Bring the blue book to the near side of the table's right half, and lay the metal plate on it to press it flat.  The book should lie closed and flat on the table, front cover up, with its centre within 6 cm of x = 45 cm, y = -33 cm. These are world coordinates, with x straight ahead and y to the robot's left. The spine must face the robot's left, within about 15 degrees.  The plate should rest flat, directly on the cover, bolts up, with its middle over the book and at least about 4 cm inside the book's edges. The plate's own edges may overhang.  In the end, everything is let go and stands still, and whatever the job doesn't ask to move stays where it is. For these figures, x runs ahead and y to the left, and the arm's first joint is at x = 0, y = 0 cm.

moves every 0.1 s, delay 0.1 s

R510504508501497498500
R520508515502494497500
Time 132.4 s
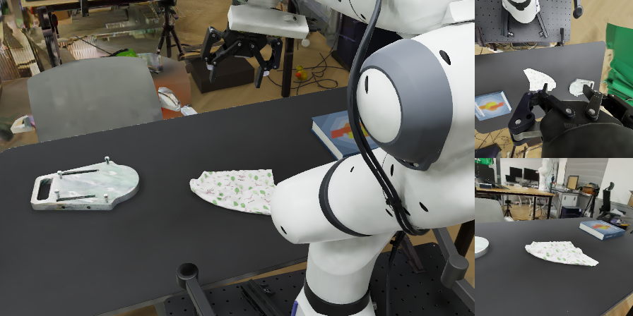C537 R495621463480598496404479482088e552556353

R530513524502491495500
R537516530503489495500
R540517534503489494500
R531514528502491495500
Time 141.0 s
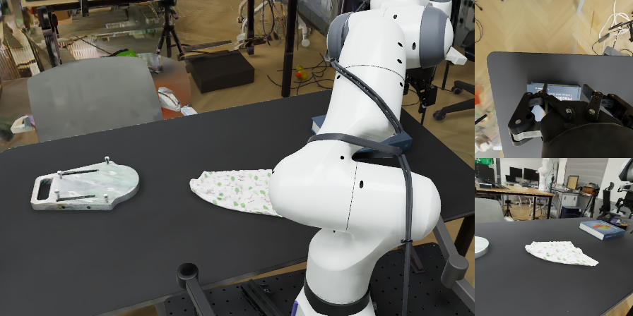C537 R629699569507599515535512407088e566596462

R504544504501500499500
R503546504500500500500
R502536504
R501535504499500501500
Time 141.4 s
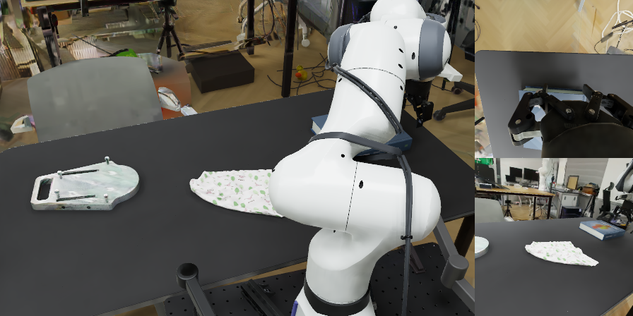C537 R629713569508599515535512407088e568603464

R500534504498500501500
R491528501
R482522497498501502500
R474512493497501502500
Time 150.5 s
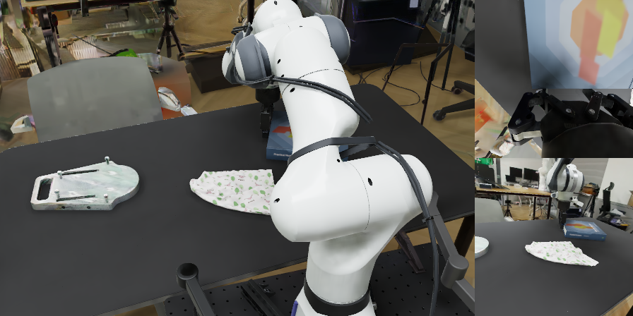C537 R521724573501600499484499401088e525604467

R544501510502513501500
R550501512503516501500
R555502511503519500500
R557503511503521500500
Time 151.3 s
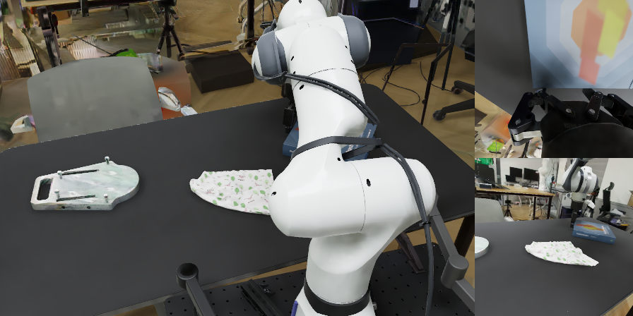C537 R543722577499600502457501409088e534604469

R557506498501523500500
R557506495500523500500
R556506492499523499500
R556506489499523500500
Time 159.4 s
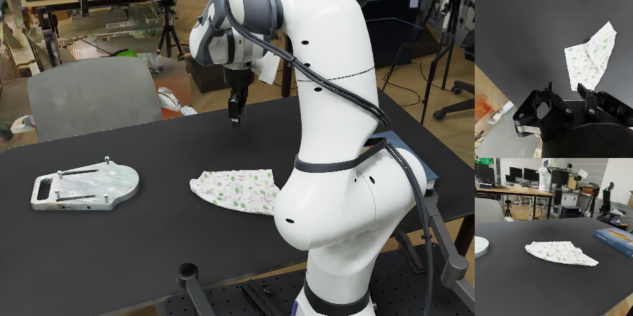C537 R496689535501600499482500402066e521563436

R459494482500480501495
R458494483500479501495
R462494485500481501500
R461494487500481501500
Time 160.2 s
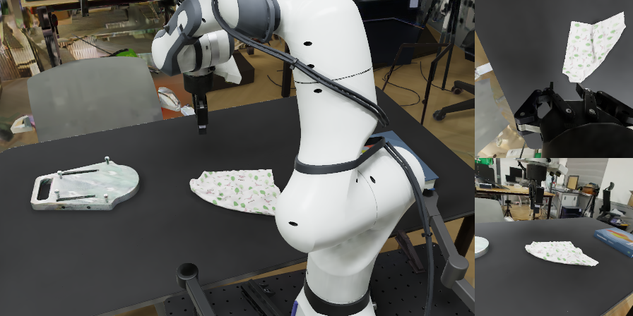C537 R471688526501600501519500402060e516563434

R463499491499482501500
R461500491499481500500
R458501490498480500500
R459501490498480499500
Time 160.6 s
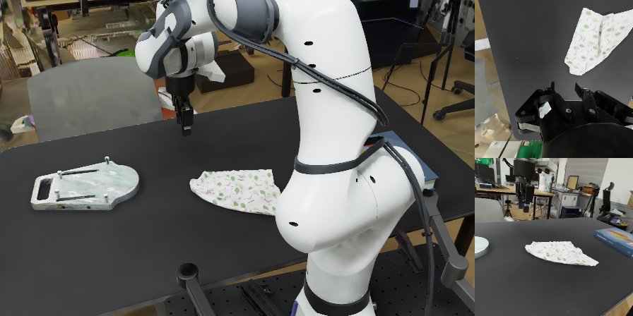C537 R458687523499600502538502408056e514564434

R457501489498480499494
R456501489498479499494
R459501490498480499500
R458501490498480498500
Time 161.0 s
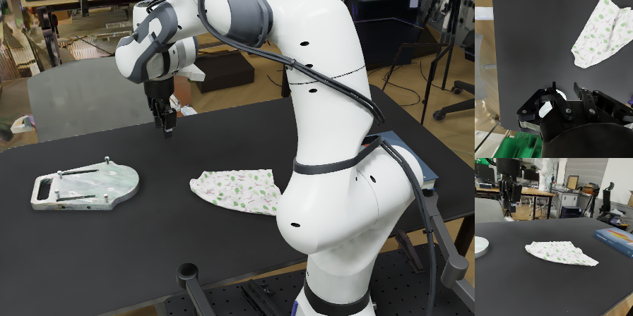C537 R445687519499600502555502417050e510566434

R456501490499480497500
R458501490499481496500
R456501489499481495496
R455501489499480495500
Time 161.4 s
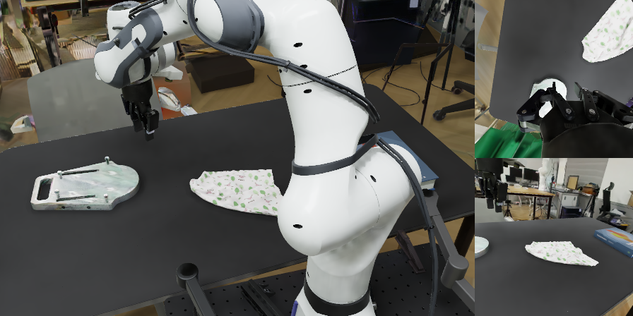C537 R432687516501600504569502428050e505570435

R458501491499481495500
R457502491499481495500
R456502491500480495500
R458502492500481495500
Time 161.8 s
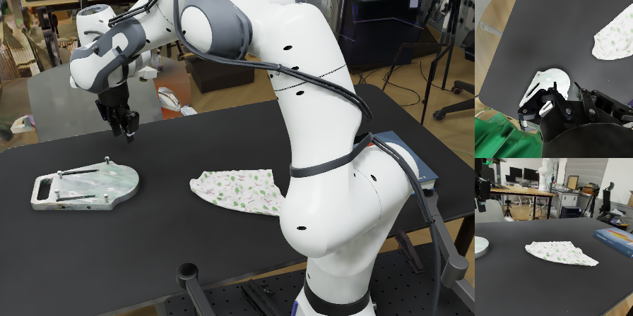C537 R420687513504600506581500442046e499574435

R456502491499481494495
R454501490499481494495
R454501491499482494500
R452502491500481495500
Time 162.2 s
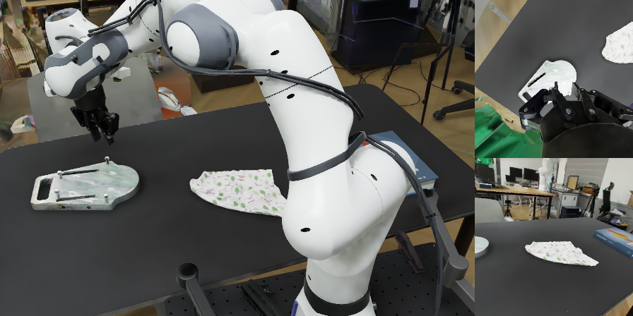C537 R407687509508599509590497457040e492580436

R451503491502481497500
R455504492502482498500
R455505491504482499495
R455505491505482500495
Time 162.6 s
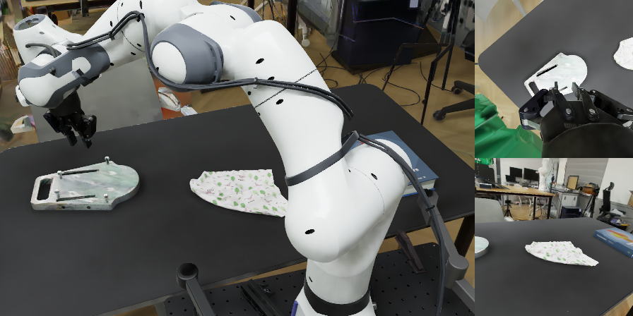C537 R394688506507599515596497473039e486587435

R459505492505483501500
R456508492506483503500
R453511492507482504500
R455512493507483503500
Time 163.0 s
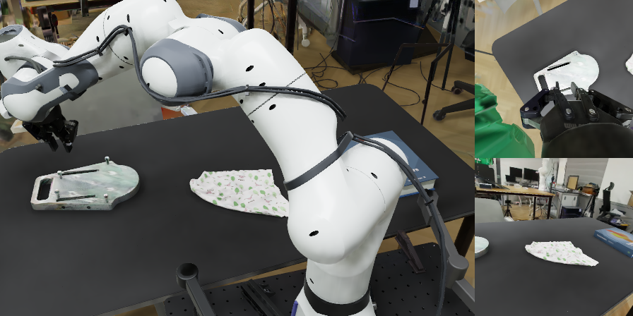C537 R382689503503597523599500488035e481592433

R456519492507483502500
R458525493507483502500
R461528495507484502500
R471523498505487501500
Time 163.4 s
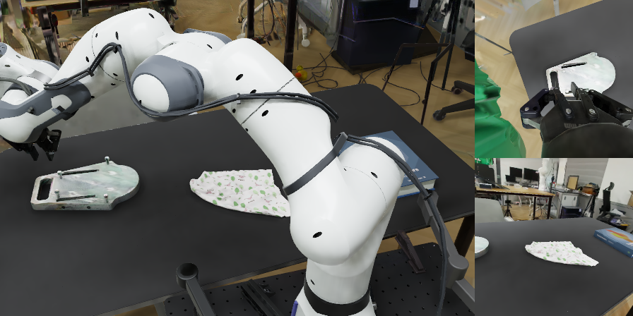C537 R370695499496595530600503504035e477598431

R480522501504490500495
R487520504503493499495
R491519505502494499500
R493518504502495499500
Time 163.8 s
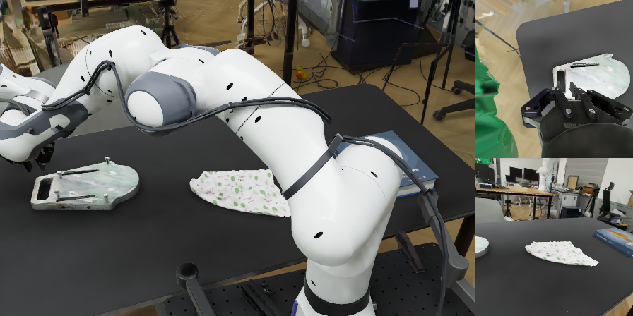C537 R367702499494595532599502511030e474604431

R493516503502495499500
R494514502501495499500
R494511501501496499500
R494510502501496499500
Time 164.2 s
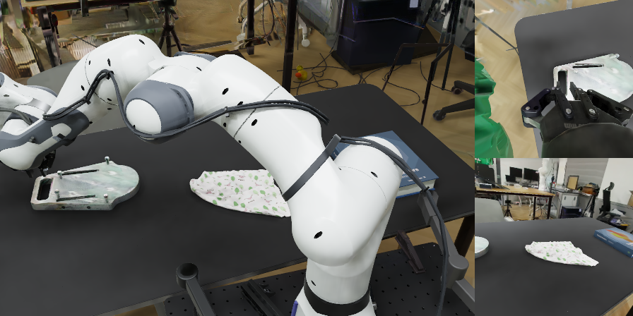C537 R366706499495594533599501513030e473607431

R494510502501496499500
R494510502501496499500
R494507502501497499500
R495504502501497500500
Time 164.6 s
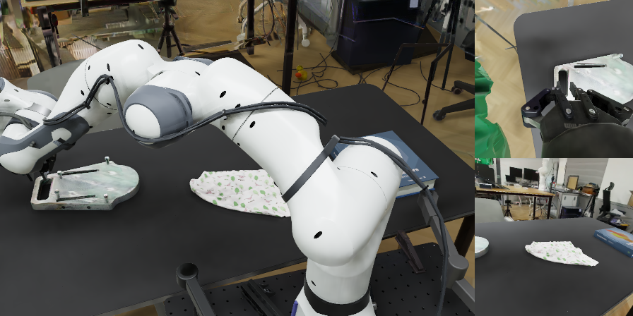C537 R366709499495594533599500515030e473609431

R495502501
R496501501
R496501501
R497501501
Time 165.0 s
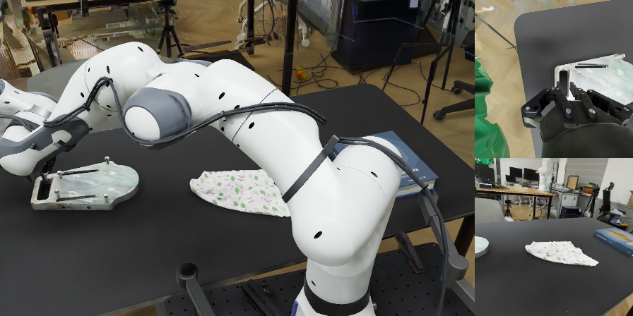C537 R366709499494594533599500516030e472610431

R497501501
R497501500
R498501500
hold
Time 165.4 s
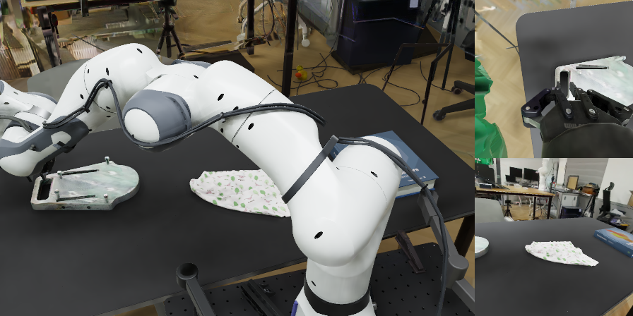C537 R365710500494594534598500517030e472611431

hold
hold
hold
hold
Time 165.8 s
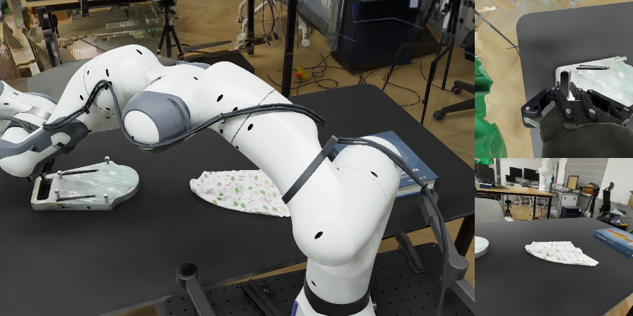C537 R365710500494594534598500518030e472612431

R493506499499500501500
R486513500499499503500
R487512500499499503500
R490516501
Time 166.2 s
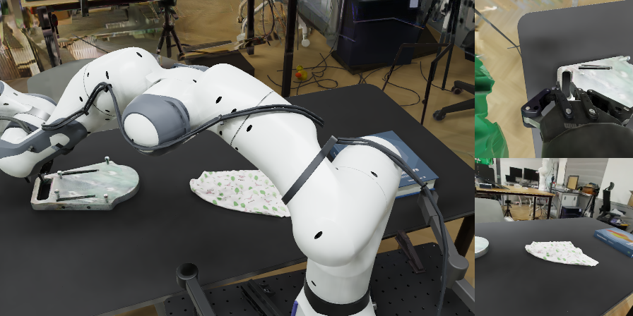C537 R363711500493594533598501518030e472613431

R494516501
R495516501
R496516500
R496514500
